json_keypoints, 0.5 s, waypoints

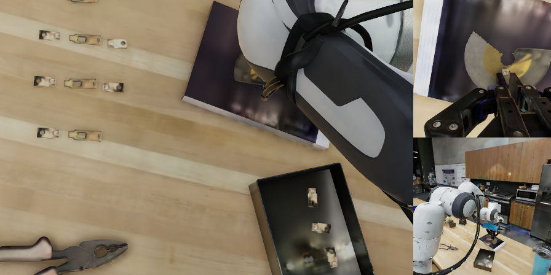R 606 -89 34, 1 -3 -100, 8 100 -3, 11. Camera 297 206 695, 27 -27 -92, -7 -96 26
{"arm": {"points": [604.5, -85.7, 154.4, 604.4, -104.9, 34.9, 606.7, -73.7, 34.0]}}

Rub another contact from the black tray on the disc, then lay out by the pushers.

{"arm": {"points": [596.1, -87.8, 151.3, 587.1, -94.3, 31.4, 603.9, -83.5, 31.2]}}
